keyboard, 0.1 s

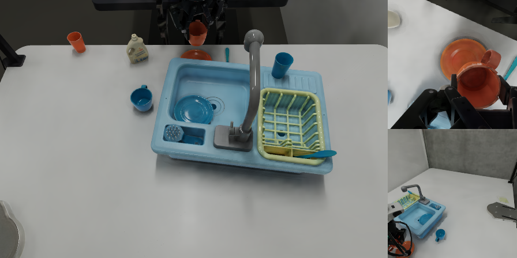R 6 478 540, 1 100 -1, 93 0 38, 54. Camera 590, 0 89 46, 100 0 0

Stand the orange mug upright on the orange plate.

> f7 s1 e1 x40
